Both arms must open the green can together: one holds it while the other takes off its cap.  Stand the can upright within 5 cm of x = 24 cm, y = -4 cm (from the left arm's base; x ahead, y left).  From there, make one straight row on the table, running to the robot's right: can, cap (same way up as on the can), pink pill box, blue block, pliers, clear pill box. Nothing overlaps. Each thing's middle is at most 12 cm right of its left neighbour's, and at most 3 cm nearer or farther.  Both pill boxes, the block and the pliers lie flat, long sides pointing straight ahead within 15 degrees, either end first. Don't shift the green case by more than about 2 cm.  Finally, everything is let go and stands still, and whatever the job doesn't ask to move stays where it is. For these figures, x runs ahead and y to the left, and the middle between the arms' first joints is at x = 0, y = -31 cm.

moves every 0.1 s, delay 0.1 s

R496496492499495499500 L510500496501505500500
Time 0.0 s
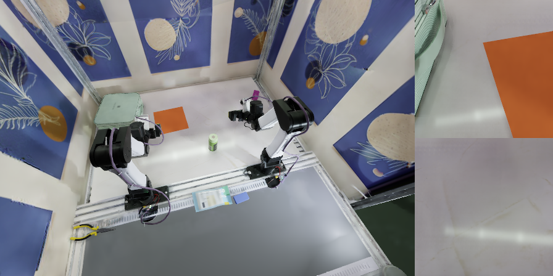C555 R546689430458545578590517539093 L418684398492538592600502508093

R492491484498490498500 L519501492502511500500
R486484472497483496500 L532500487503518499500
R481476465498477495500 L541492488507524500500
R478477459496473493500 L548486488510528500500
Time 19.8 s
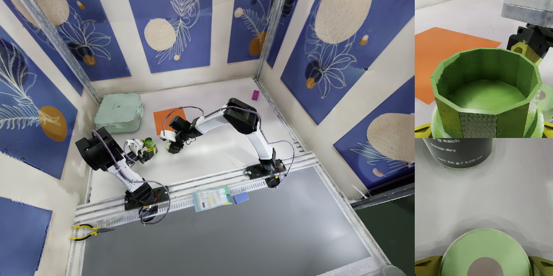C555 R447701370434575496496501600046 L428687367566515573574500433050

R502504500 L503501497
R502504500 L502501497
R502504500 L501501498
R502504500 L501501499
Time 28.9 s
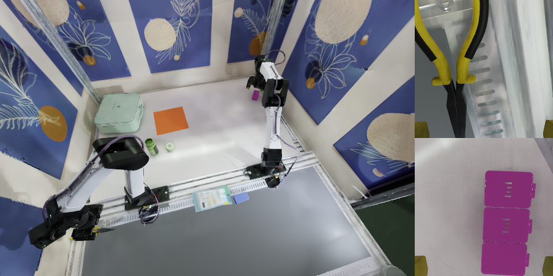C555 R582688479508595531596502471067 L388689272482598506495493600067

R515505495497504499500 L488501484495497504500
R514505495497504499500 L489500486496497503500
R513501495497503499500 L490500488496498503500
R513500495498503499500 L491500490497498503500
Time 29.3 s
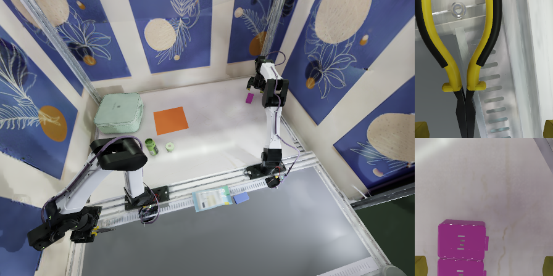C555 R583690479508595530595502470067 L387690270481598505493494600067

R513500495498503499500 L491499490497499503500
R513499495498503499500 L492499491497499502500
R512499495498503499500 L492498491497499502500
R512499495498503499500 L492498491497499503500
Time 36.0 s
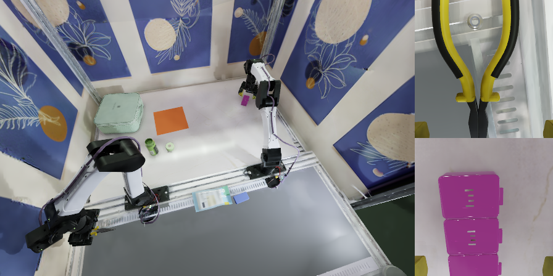C555 R569693466507599508593497462067 L385691268480598502491496600067

R492502503500497503500 L494505496
R492504502500497502500 L495505496
R492507502499497502500 L495506496500501501500
R493507503499497502500 L495507496
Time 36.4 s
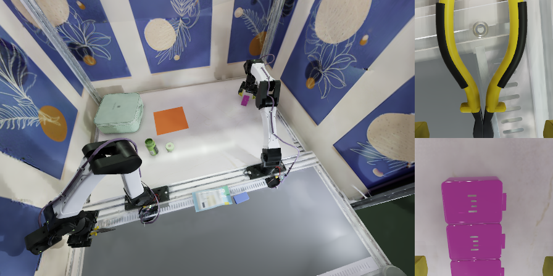C555 R569694467507599509593497462067 L384692266480598502491497600067

R493508502499497502500 L495507497
R493507502500496502500 L496507499
R492505501500496502500 L497508500
R493506500500497502500 L498508500
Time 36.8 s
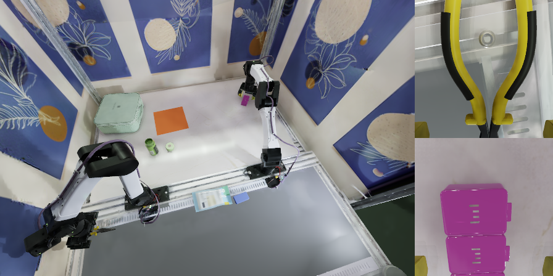C555 R568696468507599509593497463067 L382694265479598501491497600067

R493508497499497502500 L500511502
R493510496498497502500 L501513503
R493507497499497502500 L503513505
R492505499500497502500 L504514505
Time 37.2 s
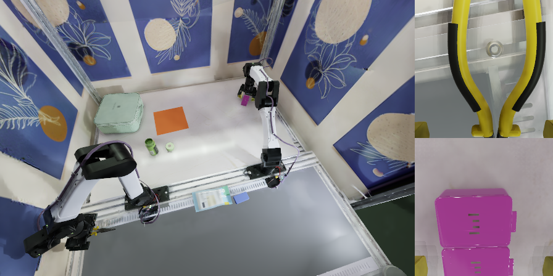C555 R568699468507599509593497463067 L381695264478598500491498600067

R492507497499497502500 L504514505
R493505498500497502500 L504514505
R493504498500497502500 L504514506
R493502498500497502500 L504514506
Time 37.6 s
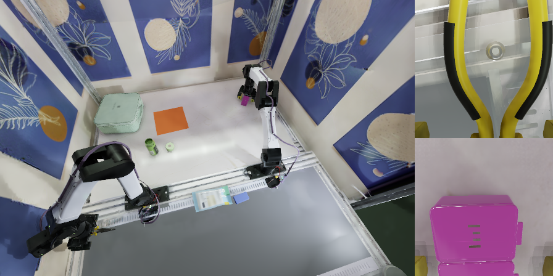C555 R568702468507599509593497463067 L381697264478598500491498600067

R500500500500500500500 L500500500500500500500
L500500500
R498499500
R497498499
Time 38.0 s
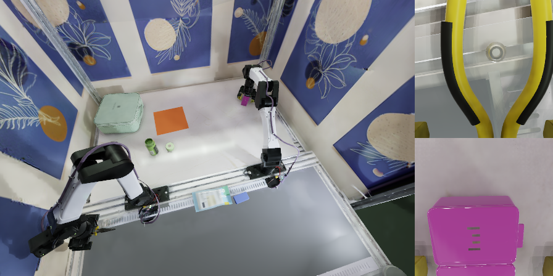C555 R568702468507599509593497463067 L381699264478598500491498600067

R497497499
R497497499
R497497499 L502501502501501500500
R497497499 L503502504501502499500
R497497499 L504503506
R497497499 L504506506
R498497499 L504508505
R498497499 L505511505
R497497499 L505513505
R498497499 L505515506502502498500
R498497499 L505515505502502498500
R497497499 L500500500500500500500
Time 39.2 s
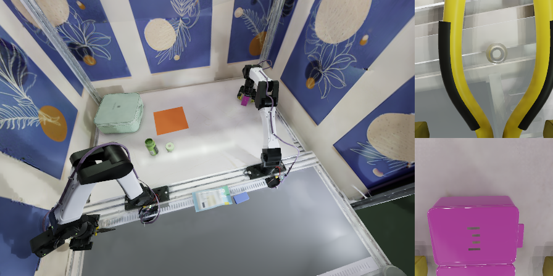C555 R568702468507599509593497463067 L381700264478598500491498600067

R497497499
R498497499 L500499500
R498497499
R497497499500499501495 L500499500500500500491
R497496499500499501495 L500498500500500500491
R498496499500499501460 L500498500500500500460
R498496499500499501460 L500498500500500500460
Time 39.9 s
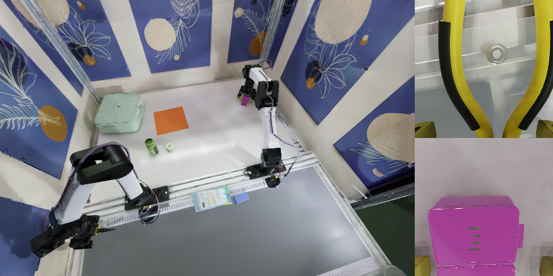C555 R568702468507599509593497463054 L381700264478598500491498600050

R497496499500499501460 L500498500500500500460
R498496498500500501460 L500498500500500500465
R498496498500500501460 L499498500500500500465
R497496498500499501460 L499498500500500501465
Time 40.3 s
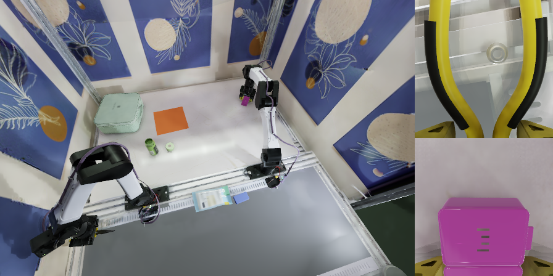C555 R568702468507599509593497463041 L381700264478598500491498600035

R496485497 L499498499
R494473496 L499498500
R482466492500497501490 L499498500
R471463485499495501490
R469472477497495500490
R461472473498494501490 L499498500
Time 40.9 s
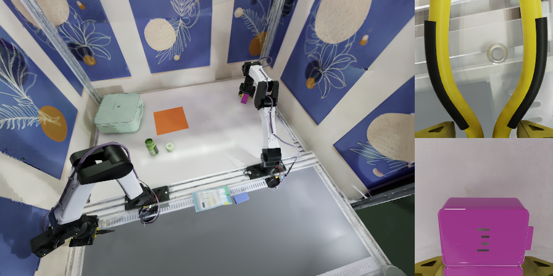C555 R565698468506599510593498465041 L381700264478598500491498600035

R459471471499494501490 L499498500
R459469472501495501490 L499498500
R467470481503496501490 L499498500
R467473481504496502490 L499498500
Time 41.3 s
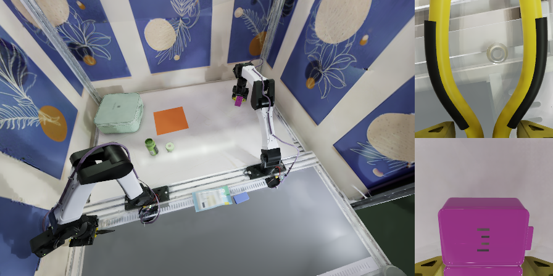C555 R555697461506600506596496471041 L381700264478598500491498600035

R466475480504496502490 L499498500
R462476477504496502490 L499498500
R466475483505496502490 L499498500
R465475482505496502490 L499498500
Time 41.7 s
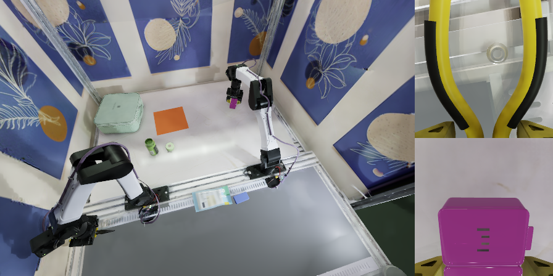C555 R543695453506600505597495477041 L381700264478598500491498600035

R466476480505496502490 L499498500
R464477476504496502490 L499499500
R470477480504496502490
R469477479505496502490
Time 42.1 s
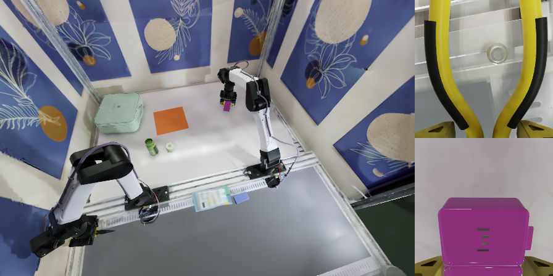C555 R534695448506600506598496481041 L381700264478598500491498600035

R469478477505496502490
R466478473504496502490
R470477479504496502490
R471478477504496502490
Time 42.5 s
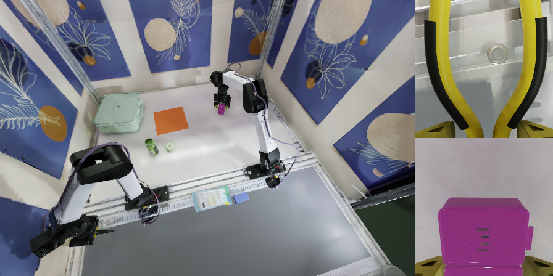C555 R524695441505600506599496487041 L381700264478598500491498600035

R472479475504497502490
R469479471504496502490
R473478476504496502490
R473479475504496502490
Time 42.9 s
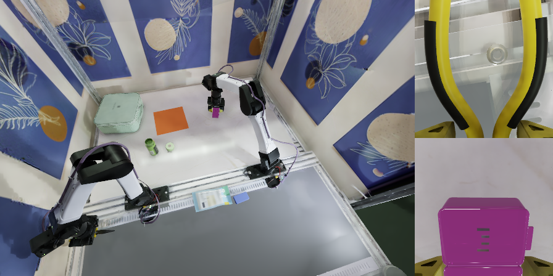C555 R513694432504600507600496493041 L381700264478597500491498600035

R474480473504497502490
R471480469504496502490
R476479474504496502490
R475479473504496503490
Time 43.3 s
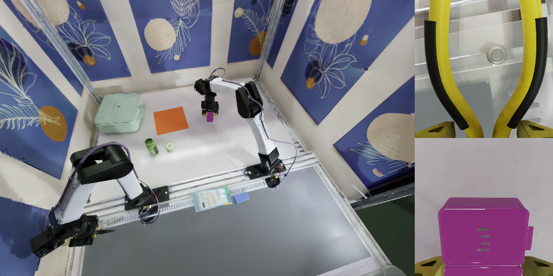C555 R504694424504600507600496498041 L381700264477597500491498600035

R476480473503497503490
R473481469503496502490
R477481473503496502490
R476481471503496502490
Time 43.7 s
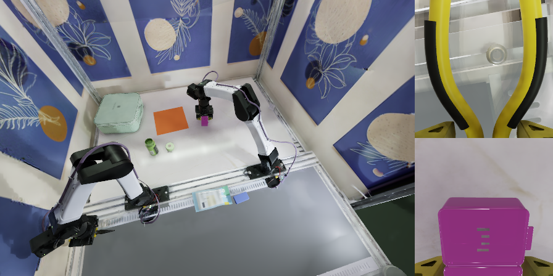C555 R497694417503600508600497502041 L381700264477597500491498600035

R477482470503496502490
R475482468503496502490
R479483473503496502490
R478484472502496502490 L500492501
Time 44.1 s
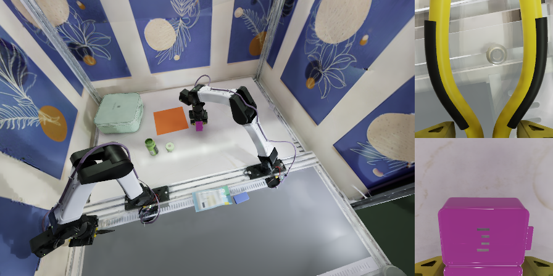C555 R487694406502600508600497509041 L381700264477597500491498600035

R478485471502497502490 L500484501
R475485469502496502490 L500478501
R478486472502496502490 L501481501
R481489474502496501490 L502481504501501498490
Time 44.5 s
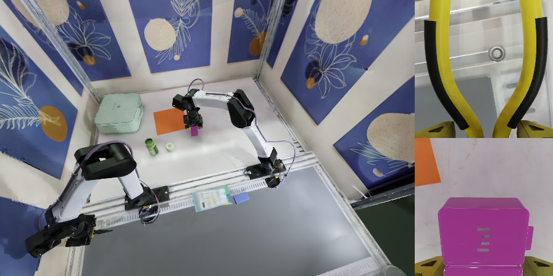C555 R480693396499600509599499515041 L380695264477597499491499600035

R487494478 L501481506
R489495482501498499490 L501481507
R490496483 L501483507501502499490
R492498485 L502487507
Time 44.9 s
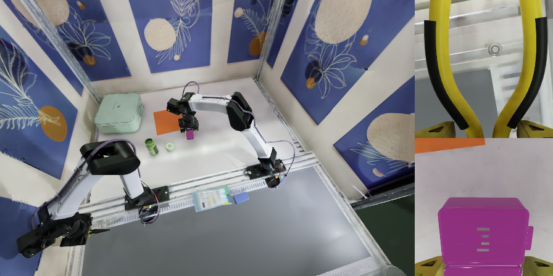C555 R475692390497599510598501518041 L380688264477597499491499600035

R495499487500499498490 L501489507
R497498488 L501491507
R498498489500498498490 L500492507501502498490
R497498488500498498490 L500492507
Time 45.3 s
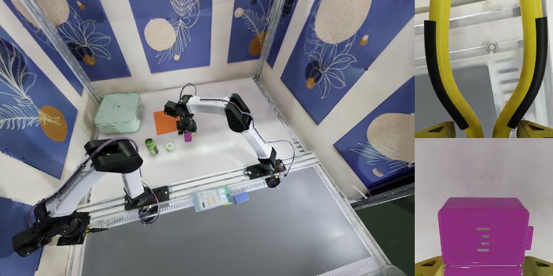C555 R472692387497599510598501519041 L380685264476597499492499600035

R496498488500498498490 L500492506
R496498489 L500494505
R498497492 L501497504
R501496494 L500499504
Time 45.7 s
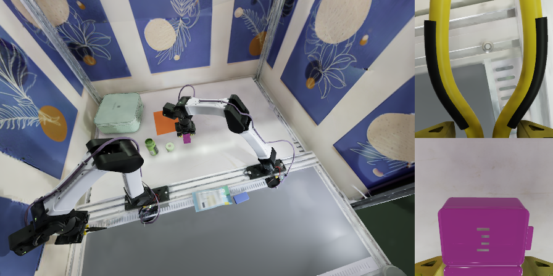C555 R471693385496599510598501520041 L380683265477597500493499600035

R502496495 L500499504
R502496496 L500499503
R502496495 L500499503
R502496495 L499499503
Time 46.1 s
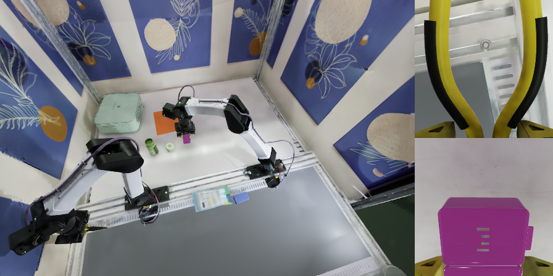C555 R471693385496599510598502520041 L381682266477597500493498600035

R502497495 L499499502
R502496495 L499499502
R502497495 L499499502
R502496495 L499499502
R502497495 L499499502
R502496495
R502496495
R502497495
R502496495
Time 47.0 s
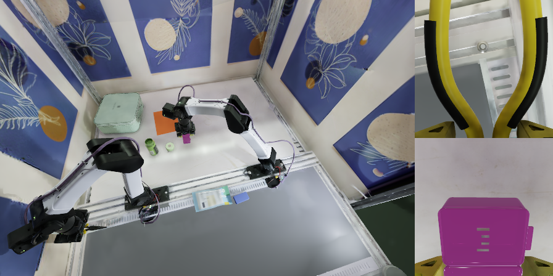C555 R471693385496599510598502520041 L380682266477597500494498600035

R502497495
R502496495
R502497496
R502497495
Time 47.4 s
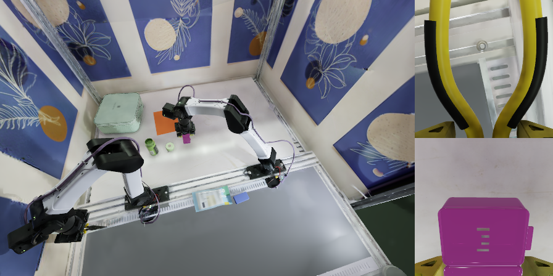C555 R471693385496599510598502520041 L380682266477597500494498600035

R502496495
R502496495
R502496495
R502496495
R502496495
R503497496
R504499497
R504501499
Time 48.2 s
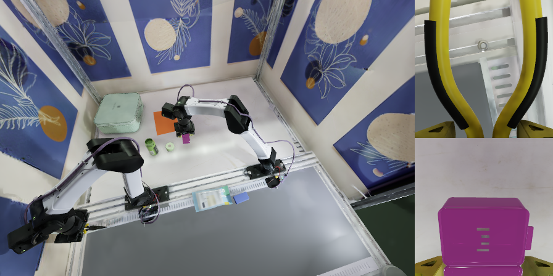C555 R470692384497599510598501521041 L380682266478597500494498600035

R503501500
R502501500
R502501500
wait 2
R496504491501498499490
R491508483501497499490
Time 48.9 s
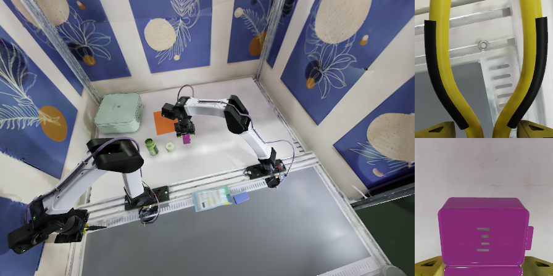C555 R471692383497600510598501521041 L380682266478597500494498600035

R489515480500497499490 L500487506500502500490
R489521483500497500490 L500473511500504500490
R492516493 L500473511500504500490
R494514500 L503471519500505500490
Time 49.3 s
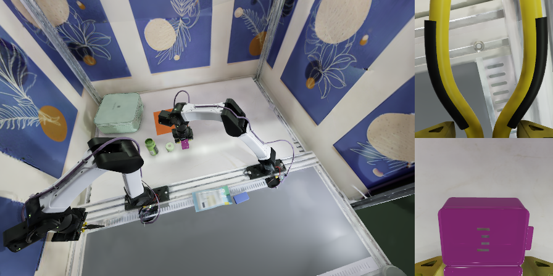C555 R469695377500600509597498525041 L380680267478598501496498600035

R498515502 L504470527500507501490
R500518501 L504466533501508501490
R500516501 L506473526501505501490
R500514502 L508479529501505500490
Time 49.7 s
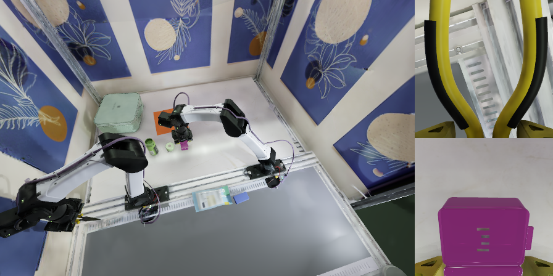C555 R467698377498600510597499525041 L378669274478597502506499600035

R499513502 L511484535502507499490
R500514501 L511482543501509499490
R501513501 L510483532501506500490
R502511501 L512486531500504500490
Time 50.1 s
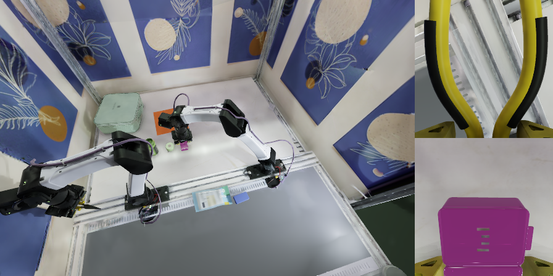C555 R467699377498599510597500525041 L379665284479598505515498599035

R501508501 L514489533500504500490
R501507501 L515488540500507500490
R501506501 L513490531501504500490
R501506501500500500520 L514491528500502500490
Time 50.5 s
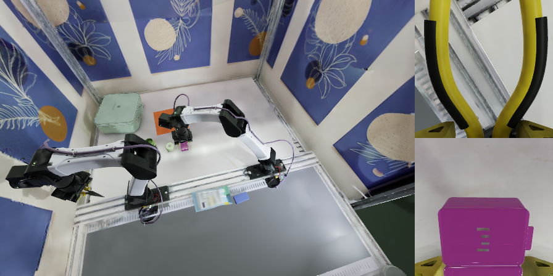C555 R467700377498599510597500525041 L381660298480598508528498596035

R501506501500500500520 L516493530500502500490
R501506501500500500518 L518492538500505501490
R501507501 L515492528
R501499501 L515493525500501501490
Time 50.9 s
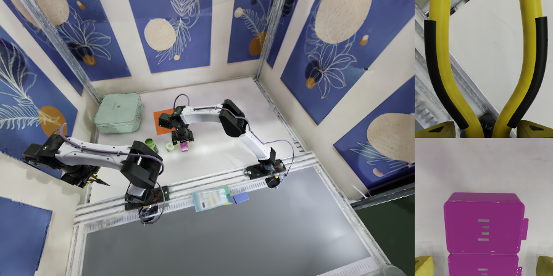C555 R467700377498599510597500525059 L386659311482598510538497592035

R501491501 L516494526500500501490
R501484501 L519494533499503501490
R501482501 L515494525500501502490
R507477504500501500500 L515495523500499502490
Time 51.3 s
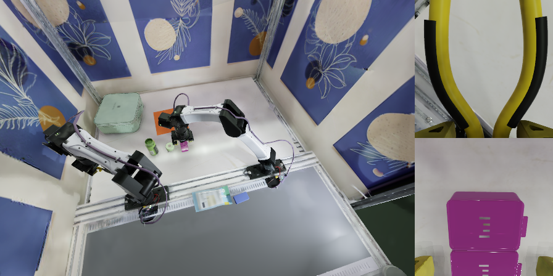C555 R467698377497599510597500525059 L391657323484598512547497588035

R515475506500502499500 L516496523500499502490
R519470508 L520496531500502502490
R517468508501502501500 L515497523500500501490
R525466515502504503500 L514499522499499501490
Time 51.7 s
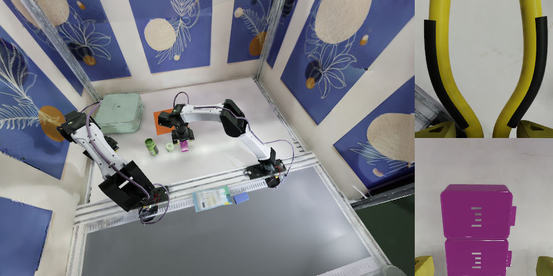C555 R468697376500600509597498525059 L397656332484598514553497585035

R534467520503506503500 L516500523499499502490
R542470525504507503500 L521499530499502502490
R531475523504505504500 L515499523
R529479523505505505500 L513499522500498502490
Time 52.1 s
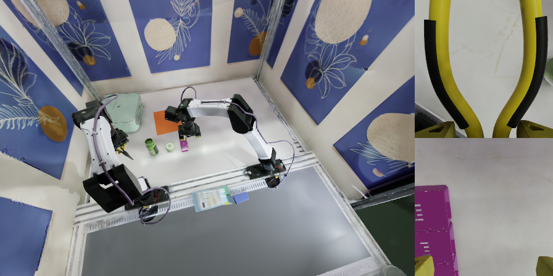C555 R479691381503599510598495519059 L406656343486598514560497580035

R529482523505504506500 L516500523500499503490
R535483525506504506500 L521500529500503503490
R527481524506503506500 L516500524
R526481525506503507500 L515500524502500503490
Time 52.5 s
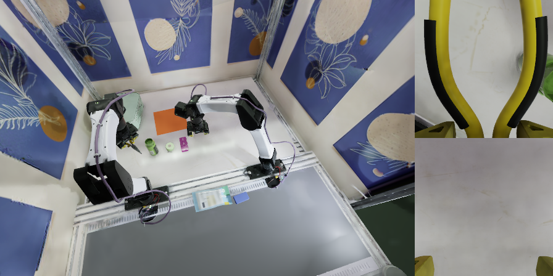C555 R490690386504599511599494512059 L414657351488598513565498576035

R528483524506503506500 L517500526502501503490
R536485525506504505500 L523501531503503503490
R529484523506503505500 L517501527503502503490
R528484523507503506500 L518502526503501503490
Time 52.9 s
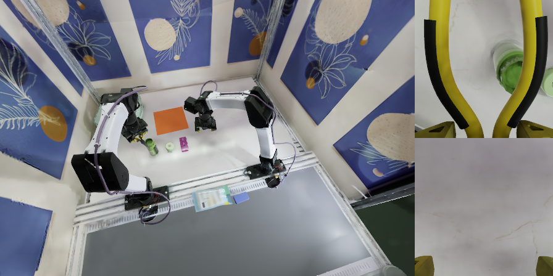C555 R500689392504599513600495507059 L423657359489599513570498572035

R530486523507503505500 L521501526503502503490
R536487524506503505500 L526502530503503503490
R529486522506503505500 L520502525503502503490
R529486522507502505500 L520502524503502503490
